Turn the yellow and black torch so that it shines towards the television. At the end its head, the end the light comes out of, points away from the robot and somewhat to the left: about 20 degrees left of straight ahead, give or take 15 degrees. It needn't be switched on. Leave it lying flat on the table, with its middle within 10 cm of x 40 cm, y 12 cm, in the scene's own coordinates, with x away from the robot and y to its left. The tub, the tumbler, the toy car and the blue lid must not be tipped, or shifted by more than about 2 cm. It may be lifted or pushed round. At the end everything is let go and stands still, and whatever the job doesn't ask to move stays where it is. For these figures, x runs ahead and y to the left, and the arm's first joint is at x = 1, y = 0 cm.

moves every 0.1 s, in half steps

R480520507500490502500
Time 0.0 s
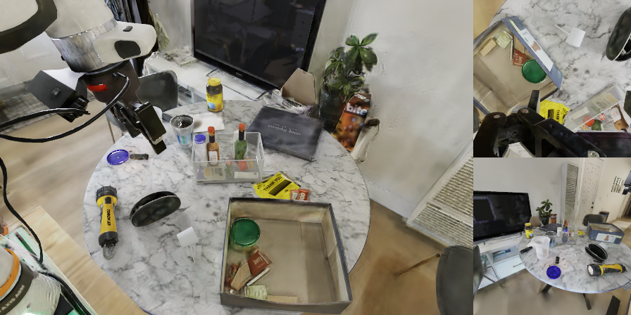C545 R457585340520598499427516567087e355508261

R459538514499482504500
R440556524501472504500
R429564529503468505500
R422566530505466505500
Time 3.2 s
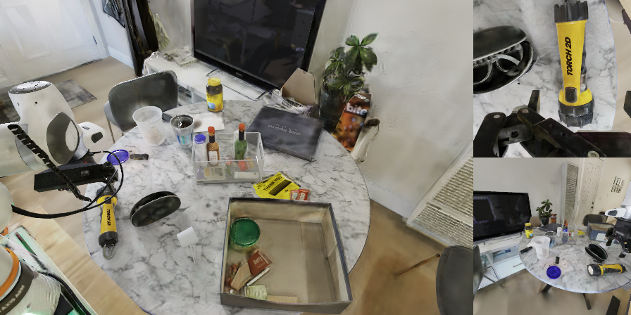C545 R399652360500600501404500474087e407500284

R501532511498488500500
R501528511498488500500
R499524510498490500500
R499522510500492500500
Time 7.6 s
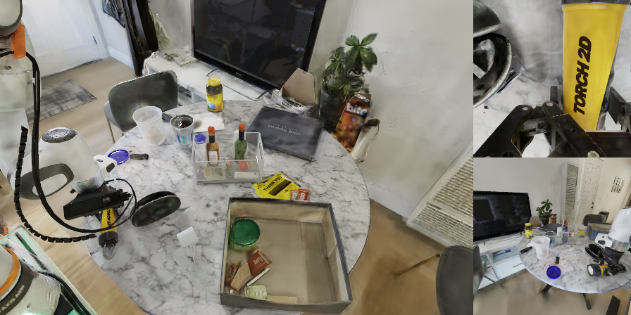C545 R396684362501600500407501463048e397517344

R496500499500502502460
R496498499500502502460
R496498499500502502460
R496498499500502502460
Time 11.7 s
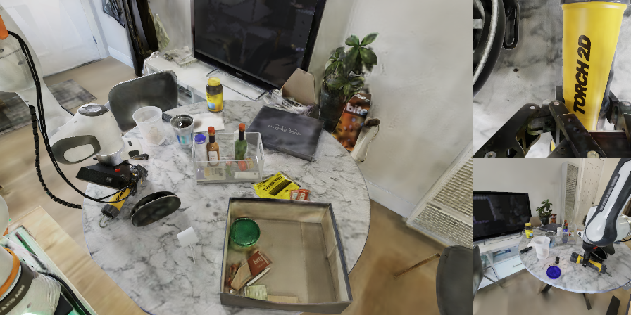C545 R404685388499600499404499527042e381519348

R511500505503500497532
R511500505503500497532
R511500505503500497532
R506500500500500498525
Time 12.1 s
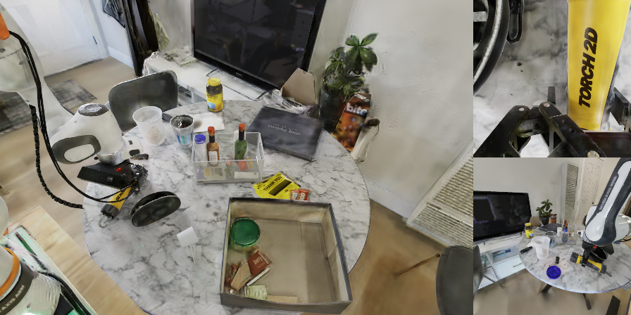C545 R405684389500600501404500528062e382520348

R501502496498500500517
R497502495498500500508
R497502495
R497502497
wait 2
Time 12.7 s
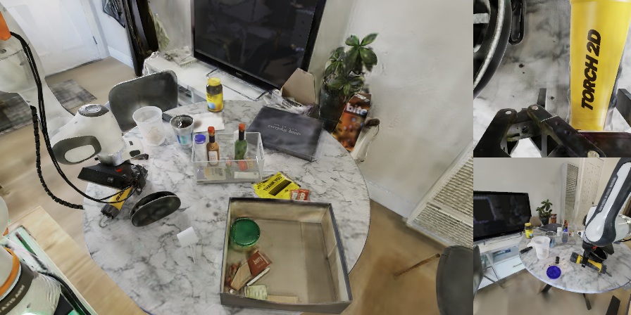C545 R405685388500600500404500527074e382520348

hold
hold
hold
R502454499
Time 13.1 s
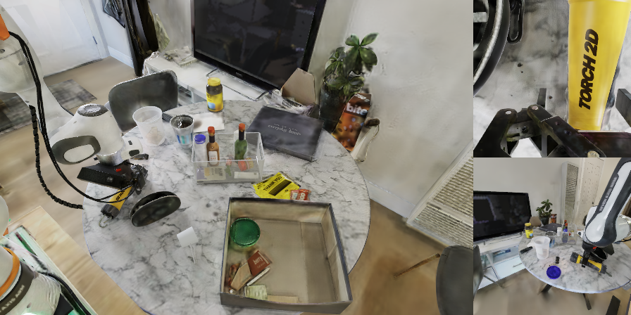C545 R405684389501600500404501527074e380519347

R500408498
R493362496499500504513
R480330491500500506513
R469366478501502511511
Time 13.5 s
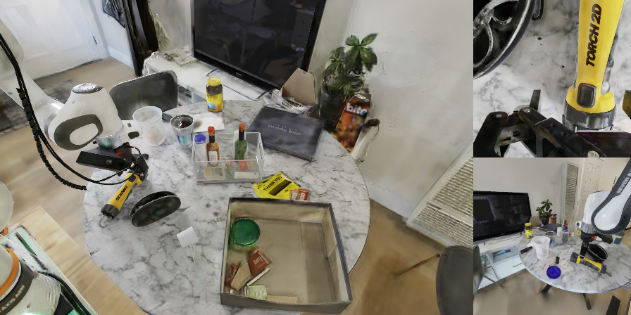C545 R409668393506600500404505526086e376511337

R463416468501504513500
R468462463499502512500
R481486470498500508500
R488494481
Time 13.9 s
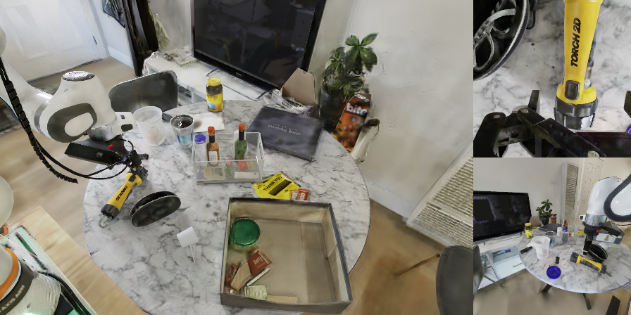C545 R406661390502600501404501528088e379504327

R491494485
R492494492
R493492496
R496494499
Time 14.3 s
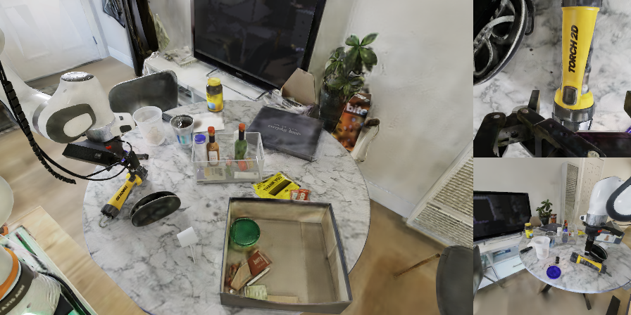C545 R405661388501600500404501527088e380504325

R500496500
hold
hold
R504502499
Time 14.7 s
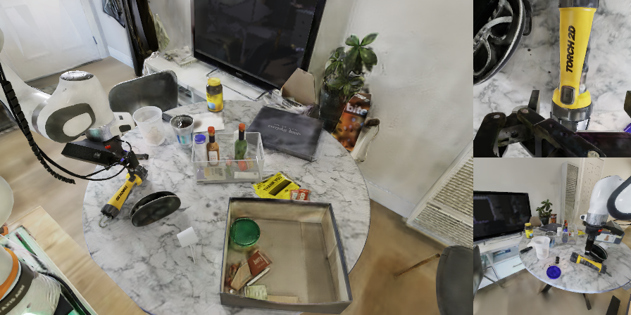C545 R405660388500600500404500527088e381503324

R504502501
R504502501
hold
hold
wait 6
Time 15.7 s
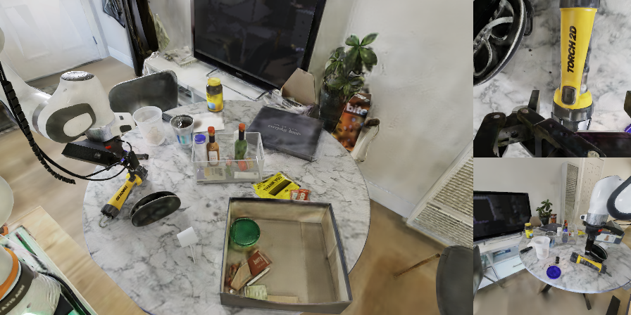C545 R405660388500600500404500528088e381503325

hold
hold
hold
hold
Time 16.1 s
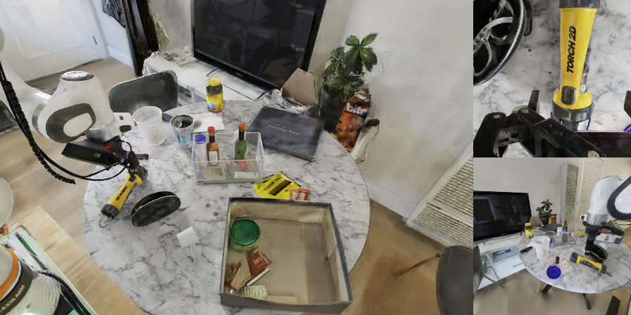C545 R405660388500600500404500527088e381503325

hold
hold
hold
hold
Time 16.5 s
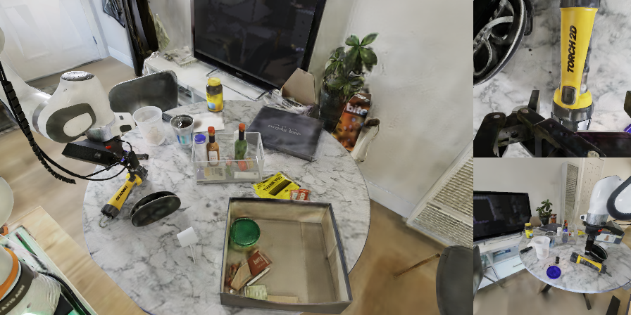C545 R405661388500600500404500527088e381504325

done
